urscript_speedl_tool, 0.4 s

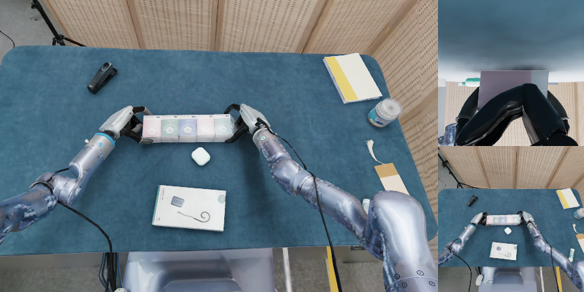R 83 717 396, -83 56 -3, -3 0 100, 92, tips -32 79 128, -40 160 130, -40 74 83, -54 73 72, -70 70 65. L -156 719 381, 91 42 6, -6 0 100, 70, tips 21 84 125, 35 148 135, 38 77 89, 45 79 65, 59 73 55. Camera 748, 7 91 42, 100 -8 0

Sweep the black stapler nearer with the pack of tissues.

speedl(in_tool([0.019, -0.002, -0.020, 0.00, 0.00, 0.00]), a=5) # right
rq_move(0) # right
set_thumb([0.000, 0.000, 0.000]) # right
set_index([0.000, 0.000, 0.000]) # right
set_middle([0.000, 0.000, 0.000]) # right
set_ring([0.000, 0.000, 0.000]) # right
set_little([0.000, 0.000, 0.000]) # right
speedl(in_tool([-0.014, -0.002, -0.006, 0.00, 0.00, 0.00]), a=5) # left
rq_move(195) # left
set_thumb([0.000, 0.000, 0.000]) # left
set_index([0.000, 0.000, 0.000]) # left
set_middle([0.000, 0.000, 0.000]) # left
set_ring([0.000, 0.000, 0.000]) # left
set_little([0.000, 0.000, 0.000]) # left
